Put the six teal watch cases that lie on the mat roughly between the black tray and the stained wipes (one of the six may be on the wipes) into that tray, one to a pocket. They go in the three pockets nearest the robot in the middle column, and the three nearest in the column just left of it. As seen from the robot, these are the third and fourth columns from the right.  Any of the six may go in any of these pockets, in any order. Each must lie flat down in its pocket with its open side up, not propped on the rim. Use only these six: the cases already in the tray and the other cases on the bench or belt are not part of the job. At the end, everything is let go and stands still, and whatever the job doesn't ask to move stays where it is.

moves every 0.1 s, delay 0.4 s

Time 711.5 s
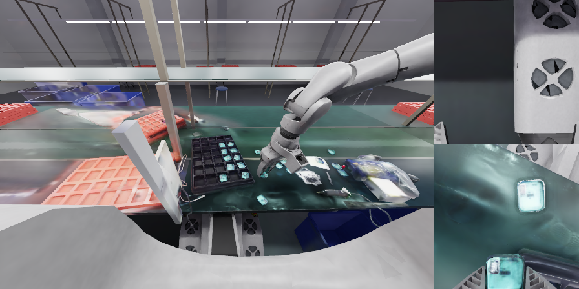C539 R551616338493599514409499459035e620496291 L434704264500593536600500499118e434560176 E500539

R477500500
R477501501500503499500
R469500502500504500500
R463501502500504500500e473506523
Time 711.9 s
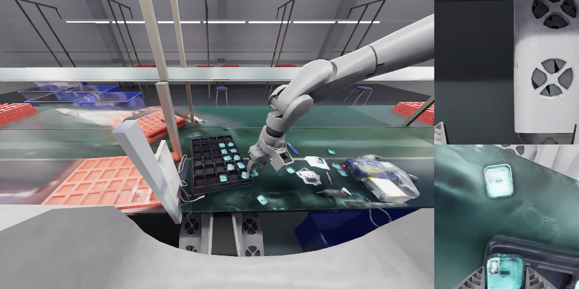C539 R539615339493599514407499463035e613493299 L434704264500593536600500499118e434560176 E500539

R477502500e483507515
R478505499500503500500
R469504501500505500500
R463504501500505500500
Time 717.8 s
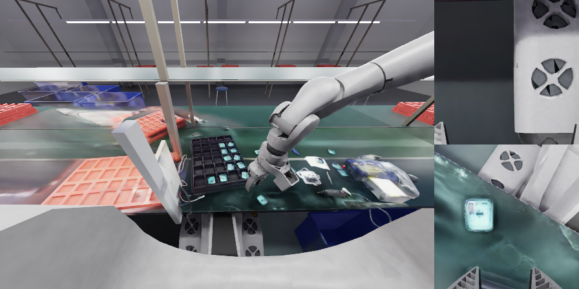C539 R540621324492599513414500449046e617497296 L434704264500593536600500499118e434560176 E500539

R509510494
R507508493499498500500
R506506494
R505505495499498500500
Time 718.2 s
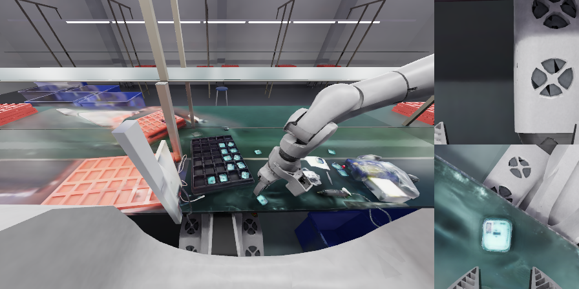C539 R547624321491599513417500444046e623501289 L434704264500593536600500499118e434560176 E500539

R505505496
R505505497500498500500e505508493
R505505497
R504504496
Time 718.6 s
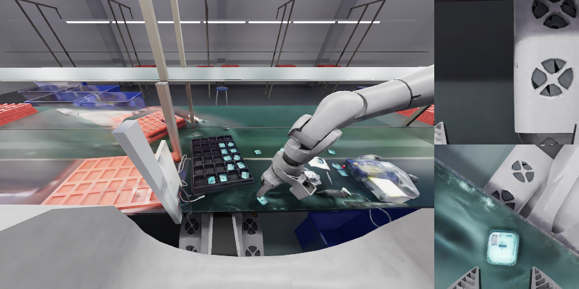C539 R550627320491599512418499442046e625503286 L434704264500593536600500499118e434560176 E500539

R502502497
R500500497
R499500497
R500500497
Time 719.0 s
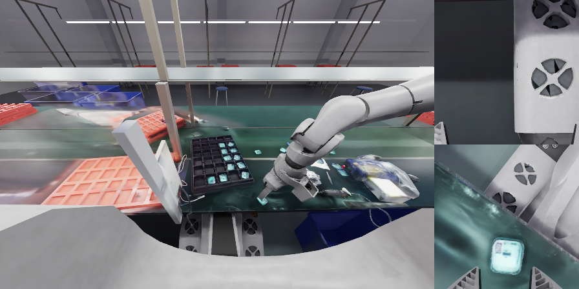C539 R552630319490599513419500441046e626506284 L434704264500593536600500499118e434560176 E500539

R500500498
hold
hold
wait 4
R499503500500503500500
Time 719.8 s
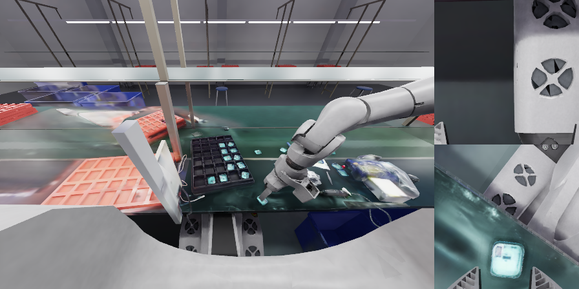C539 R553630319490599512420499441046e627506284 L434704264500593536600500499118e434560176 E500539

R499507500500506500500
R498510499499509500500
R498510499499509500500
R499513501500506500500
R500515502
R501512503
R500509502
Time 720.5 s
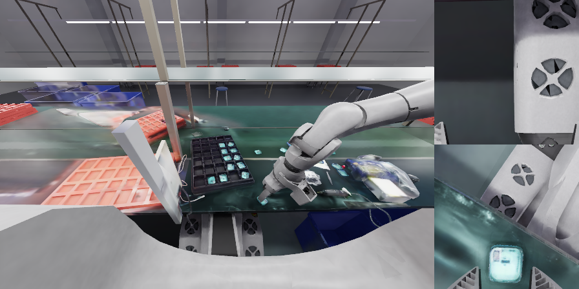C539 R552633318491599512415499447046e627508284 L434704264500593536600500499118e434560176 E500539

R499505502
R499503503
R500502504
R500501504
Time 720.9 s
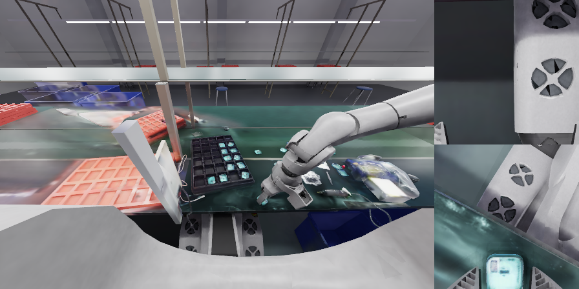C539 R552638318492599512413499450046e626510286 L434704264500593536600500499118e434560176 E500539

R499500504
R499500504
R500500504501501501495
R500499502500500501495
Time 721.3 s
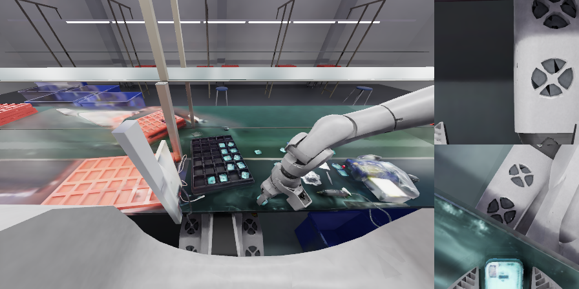C539 R552639317492599512414499450046e626511286 L434704264500593536600500499118e434560176 E500539

R500500501500500500493
R501500499500500499493
R500500499500500500493
R499500499500500501493
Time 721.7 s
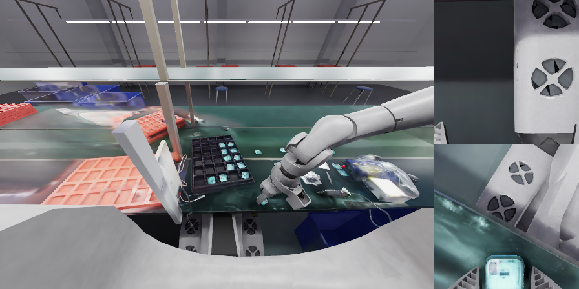C539 R552639319491599513413499450043e626511286 L434704264500593536600500499118e434560176 E500539

R499500499500500500495
R501500499500500499495
R500492499500500500507
R498484501
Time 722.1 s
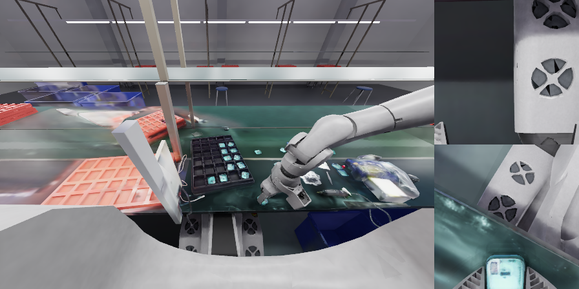C539 R552639319492599513413499450035e626511286 L434704264500593536600500499118e434560176 E500539

R497473503500501500500
R495465506500502500500
R485458517501504500500
R478455524501506499500
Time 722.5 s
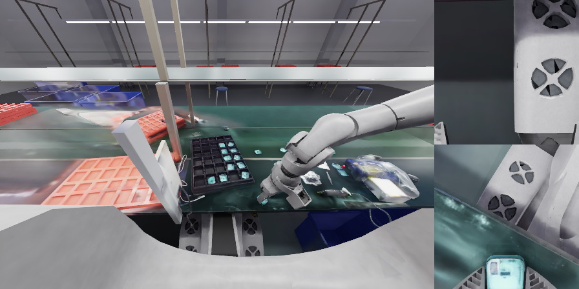C539 R552637319491599513413499450035e626510286 L434704264500593536600500499118e434560176 E500539

R477468527502506499500
R477480527502505499500e479486525
R476485524501505499500
R485492514500503499500
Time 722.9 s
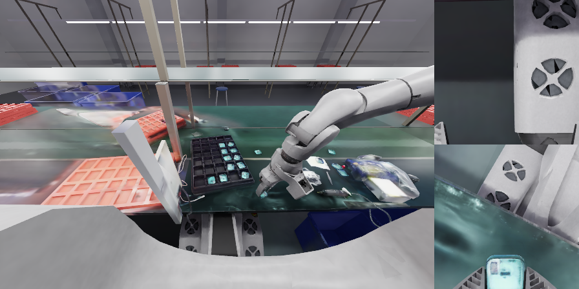C539 R547623321491599512411498455035e624503288 L434704264500593536600500499118e434560176 E500539

R484496516500503499500
R477496522500505500500
R473497526500505500500
R483499516500503499500
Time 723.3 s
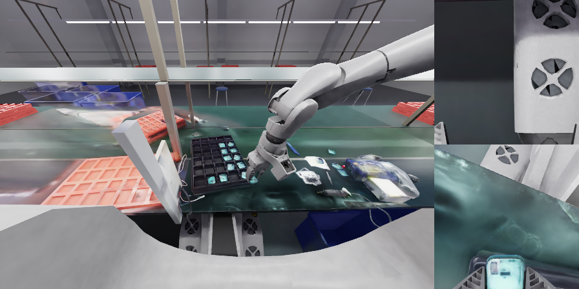C539 R538614330493599514408499461035e616496298 L434704264500593536600500499118e434560176 E500539

R482502516500504499500
R476503521500505500500
R472505525500505500500
R481504516500503500500
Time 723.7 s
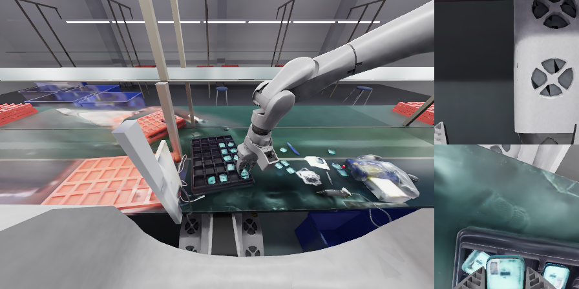C539 R529612338494599514406499466035e607494305 L434704264500593536600500499118e434560176 E500539

R481507515500503500500
R476509520500505500500
R473511522500505499500
R482509514500503499500e480515511
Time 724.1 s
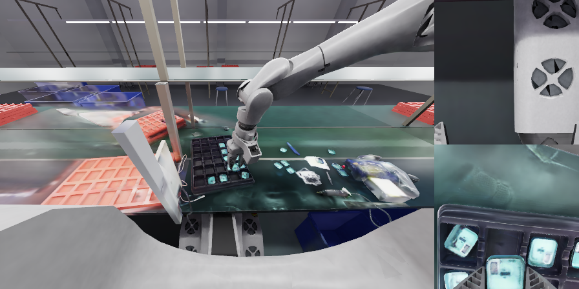C539 R520613346495599514404499471035e597495312 L434704264500593536600500499118e434560176 E500539

R486512510500502500500e486517508
R488516510500503500500
R488515511
R489512509500502500500
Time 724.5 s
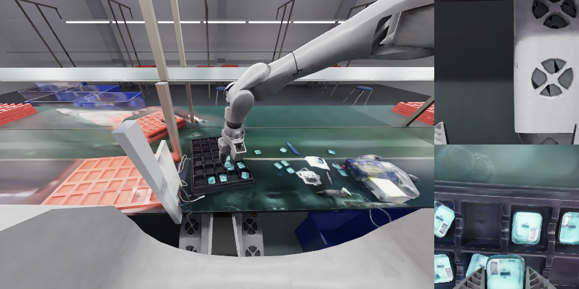C539 R512616354496599515403499477035e588499318 L434704264500593536600500499118e434560176 E500539

R491510507
R492508506
R493506505501501500500
R494504504
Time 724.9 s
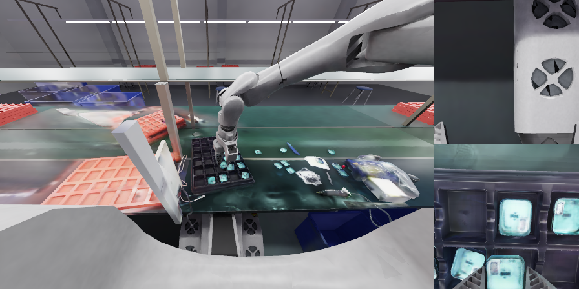C539 R507621357496599514402499480035e583504320 L434704264500593536600500499118e434560176 E500539

R496502504
R498503504
R499505503
R499507502
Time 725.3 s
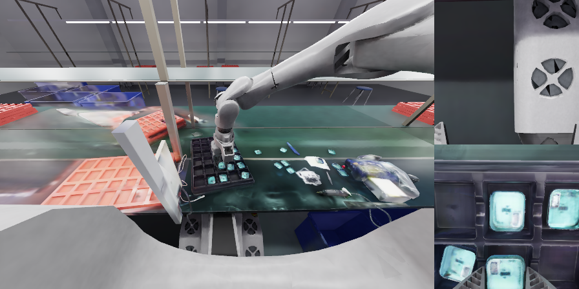C539 R505625359497599514402499481035e580507322 L434704264500593536600500499118e434560176 E500539

R500504502
R501502502
R501501502
R501501502
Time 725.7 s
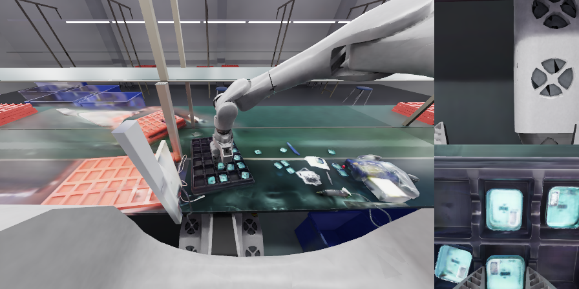C539 R504626359497599515402499481035e579508322 L434704264500593536600500499118e434560176 E500539

R501501502
R501501501
hold
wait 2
R500500500500501500514
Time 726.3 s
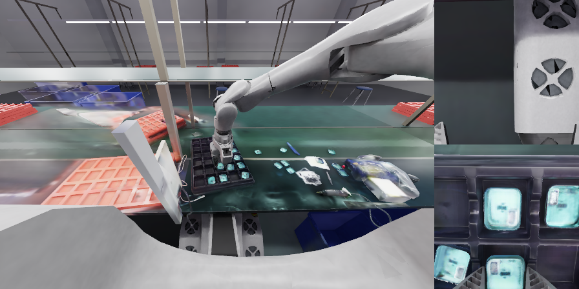C539 R504627359496599515402499481035e579508322 L434704264500593536600500499118e434560176 E500539

R500500500500501500512
R501500499499500500508
hold
hold
hold
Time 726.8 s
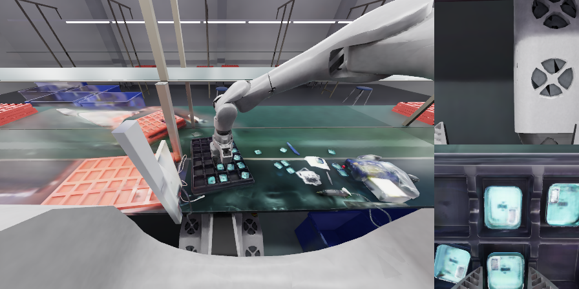C539 R504627360497599515402499482042e579508322 L434704264500593536600500499118e434560176 E500539

R501494499
R503488500
R513482503
R521479504501498501500
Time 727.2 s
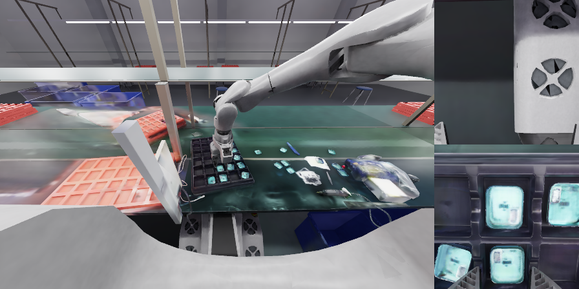C539 R504627360497599515402500481045e580508322 L434704264500593536600500499118e434560176 E500539

R530483505501497500500
R535487507501496500500
R530490507501496500500
R531492506500496500500
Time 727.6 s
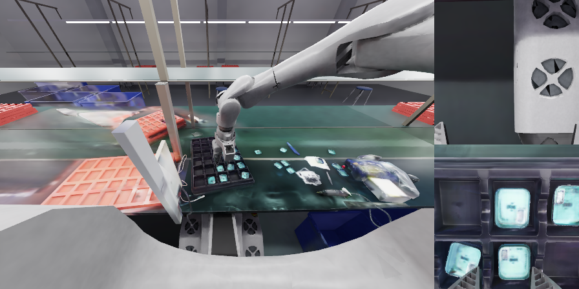C539 R508623360496599514402499481045e583506321 L434704264500593536600500499118e434560176 E500539

R535494506500495500500
R536494507501495500500e526503486
R536496506501495500500e526505486
R535497505500495501500
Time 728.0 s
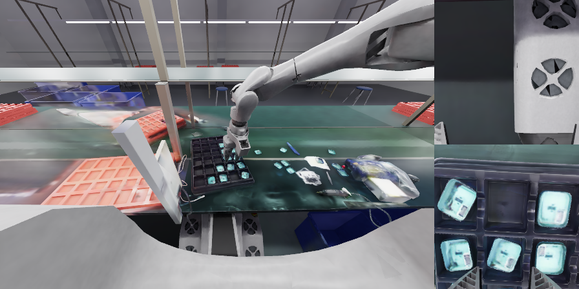C539 R520619361496599514403499476045e592503317 L434704264500593536600500499118e434560176 E500539

R535498505500495501500
R537499507500496500500
R538500506500495500500
R538500506500495500500
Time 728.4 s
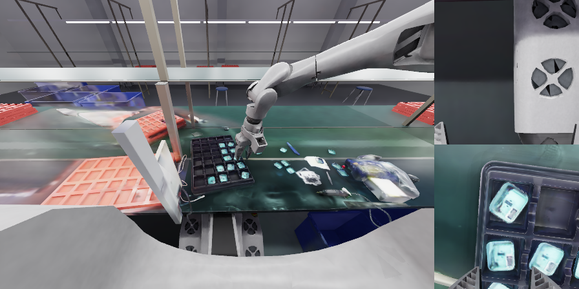C539 R534617364495599514405499469045e602503312 L434704264500593536600500499118e434560176 E500539

R538501505500496500500
R538502506500496499500
R536503506500495500500
R535504506500495500500e513512488
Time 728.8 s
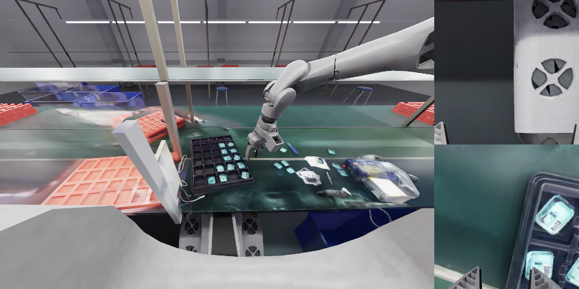C539 R548618365493599514408499462045e609505306 L434704264500593536600500499118e434560176 E500539

R537505505500496500500
R536506503500496500500
R535507504500496500500
R534507505500496500500
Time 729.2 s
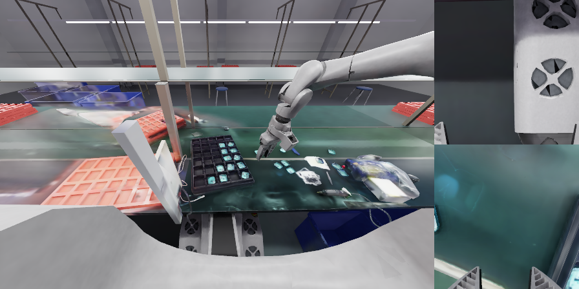C539 R562619368492599513411499455045e614508302 L434704264500593536600500499118e434560176 E500539

R531507504500497500500
R520504503
R516507502500499500500e502496496
R516510502e502496497
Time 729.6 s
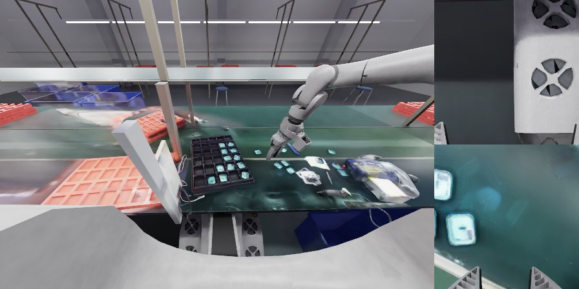C539 R577622369492599513414499449045e619512298 L434704264500593536600500499118e434560176 E500539

R512504508502498500500
R510504506
R509505504
R509505503500499500500
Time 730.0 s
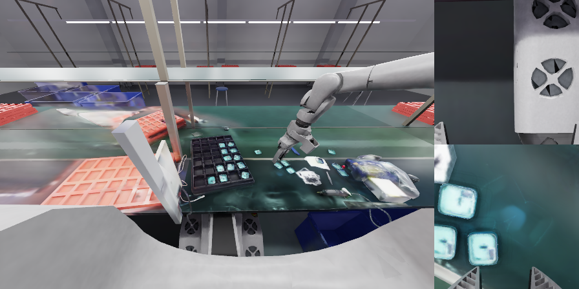C539 R585626369491599511415498447045e620513295 L434704264500593536600500499118e434560176 E500539

R508504502
R507504503
R507504503
R507504502501499500500
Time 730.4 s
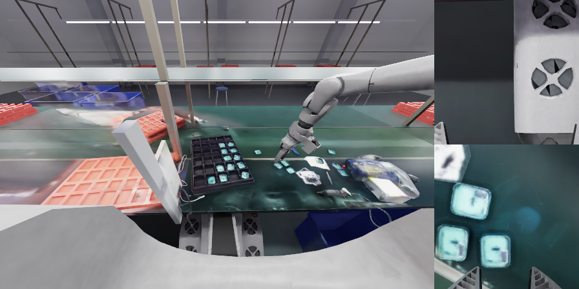C539 R588628371491599512416499445045e621513295 L434704264500593536600500499118e434560176 E500539

R505502502
R502501501e499496500
Re499496502
R498496504
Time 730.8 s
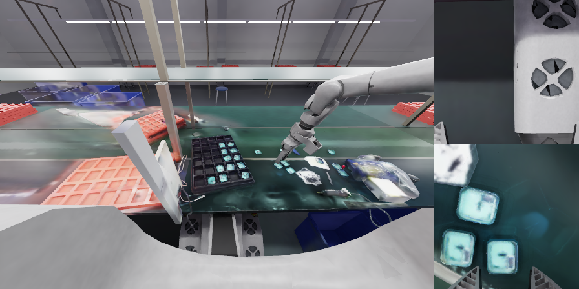C539 R591630371490599512417499445045e621513294 L434704264500593536600500499118e434560176 E500539

R499497503
R499497503
R499498503
R499498502
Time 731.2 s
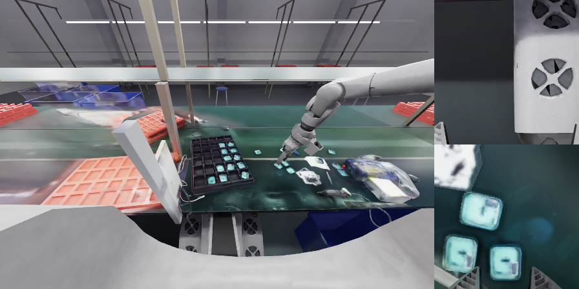C539 R592631371490599512417499444045e621513294 L434704264500593536600500499118e434560176 E500539

R500499502
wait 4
R500507500
R499515499
R500519498
R500519498
R501514498
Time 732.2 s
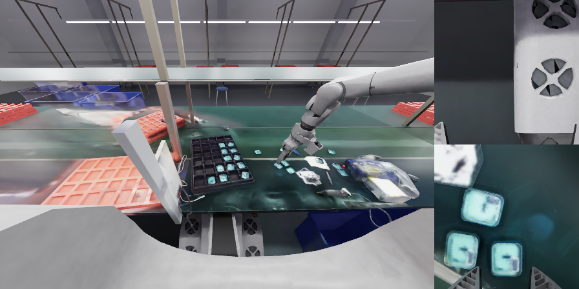C539 R591630371490599512417499444045e621513294 L434704264500593536600500499118e434560176 E500539

R501510498
R501507498
R501505498
R501504498
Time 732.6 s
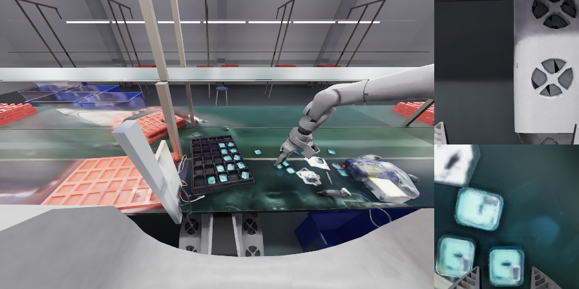C539 R591636372490599513417499444045e621515295 L434704264500593536600500499118e434560176 E500539

R501503498
R501502499
R501502499
R501502498499500499495
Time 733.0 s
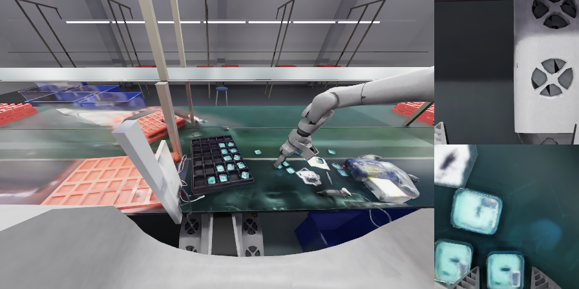C539 R591638371490599513417499444045e621516295 L434704264500593536600500499118e434560176 E500539

R501502499499499499495
R501501498500500500493
R502501498500500500493
R501500499500500500493
R500500500500499500493
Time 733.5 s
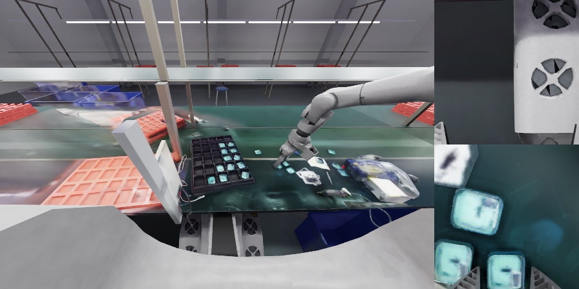C539 R591639372490599512417499444042e620517295 L434704264500593536600500499118e434560176 E500539

R501500500500500499495
R501500500500500499495
R499492499500500500507
R498485499
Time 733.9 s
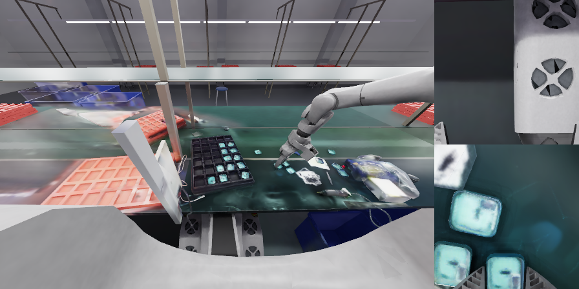C539 R591639371490599512417499444035e620517295 L434704264500593536600500499118e434560176 E500539

R491476497500501500500
R483470496499502500500
R470466498500503500500
R460466496501504500500
